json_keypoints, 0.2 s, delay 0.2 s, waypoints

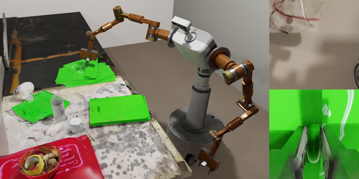R 725 -824 72, 26 -13 -96, 85 -44 29, 9. L 378 444 -369, 24 -3 -97, 1 -100 3, 84. Base. Camera 1449 1103 1129, -46 -69 -56, -83 55 0
{"right": {"points": [693.9, -807.9, 186.8, 712.2, -817.3, 67.7, 737.0, -830.1, 76.0]}, "left": {"points": [350.0, 447.2, -252.2, 378.5, 392.3, -367.3, 377.9, 496.1, -370.2]}, "base": [0.0, 0.0, 0.000]}

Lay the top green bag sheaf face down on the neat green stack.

{"right": {"points": [655.5, -791.1, 184.7, 702.9, -815.3, 76.6, 718.1, -823.2, 86.9]}, "left": {"points": [349.1, 447.5, -252.3, 378.1, 392.4, -367.2, 377.6, 495.9, -370.3]}}
